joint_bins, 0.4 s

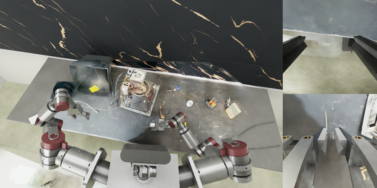R joints 127 -92 -111 -80 22 86 -52, 353 -49 51, 26 37 -89, 96 1 29, 15. L joints 36 47 -64 -114 -81 129 -69, 309 464 241, -2 0 -100, -1 -100 0, 82. Camera -101 10 1308, 52 2 -85, 6 -100 1

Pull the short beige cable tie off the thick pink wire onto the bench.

151 125 109 110 110 149 113 27 128 128 128 128 128 128 128 254
